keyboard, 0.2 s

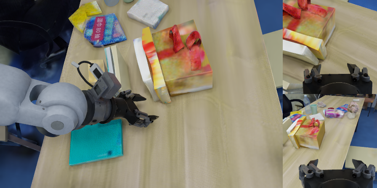R 249 450 150, -26 58 77, 95 1 31, 90. L -129 590 276, 42 85 32, 51 7 -86, 70. Camera 710, -23 85 47, 97 26 0

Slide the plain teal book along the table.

L> a20 f31 s21 k3 e10 j6 x1
